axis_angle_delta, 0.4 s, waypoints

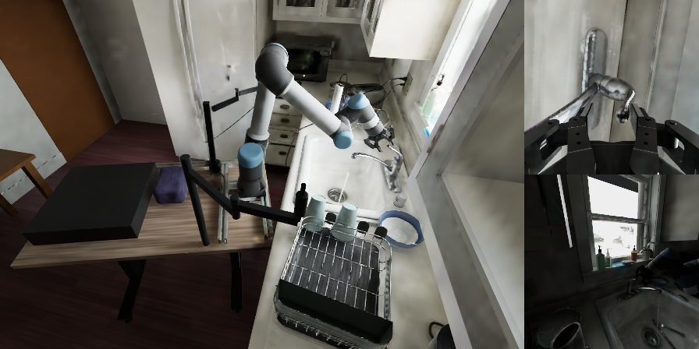R 640 -4 187, 63 -10 -77, 76 -12 64, 42. Camera -25 -951 877, 6 75 -66, 100 -8 0

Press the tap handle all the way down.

position: -0.4 0.1 -0.3; rotation: -0.24 0.87 0.43 0.1; gripper: 4.2
